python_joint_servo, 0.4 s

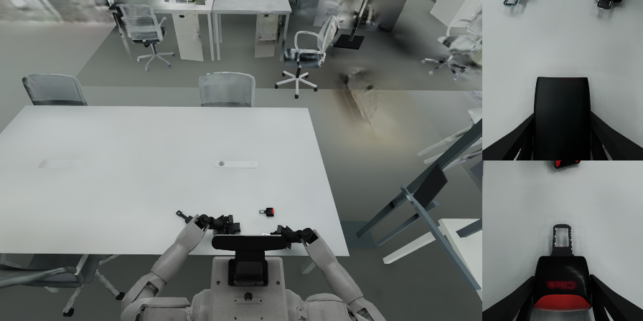R joints 11 -43 16 105 -4 -15 55, 418 -181 22, 20 74 -65, 97 -26 0, 53. L joints 7 34 -32 -97 -1 19 57, 475 58 19, 9 -76 -65, -99 -12 0, 51. Camera -43 25 1311, 62 -1 -79, 0 -100 1
right.servo_j([0.188, -0.745, 0.278, 1.840, -0.066, -0.267, 0.956])
right.gripper.move(0.053)
left.servo_j([0.123, 0.601, -0.554, -1.696, -0.011, 0.331, 0.993])
left.gripper.move(0.051)

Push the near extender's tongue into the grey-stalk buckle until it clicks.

right.servo_j([0.021, -0.683, 0.400, 1.787, -0.014, -0.289, 1.027])
right.gripper.move(0.035)
left.servo_j([0.164, 0.601, -0.578, -1.678, -0.021, 0.302, 1.055])
left.gripper.move(0.035)
